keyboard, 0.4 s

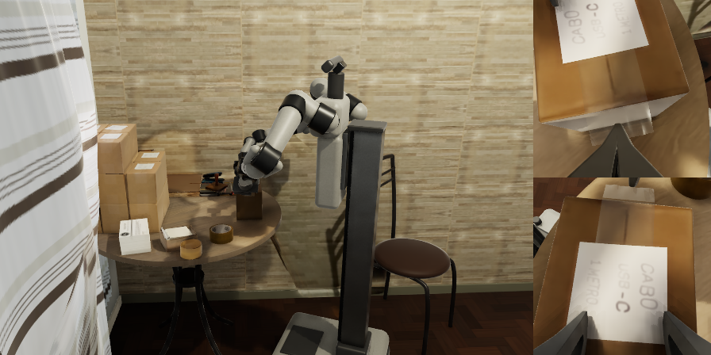R -88 745 1985, 10 71 -69, -99 -2 -17, 50. L -76 747 1858, 9 71 70, 99 1 -13, 0. Base. Camera 883, 0 34 94, 100 0 0

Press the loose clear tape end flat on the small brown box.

R> x1 L> a1 f11 w1
